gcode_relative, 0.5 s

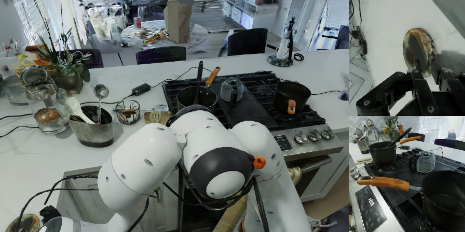R 554 490 32, 86 -5 -51, -51 3 -86, 18. Camera 8 440 758, 49 -61 -63, -78 -62 0

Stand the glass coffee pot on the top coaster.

G91 G1 X-30.5 Y-1.6 Z35.9 A0.6 B-0.1 C-0.3 S22.1
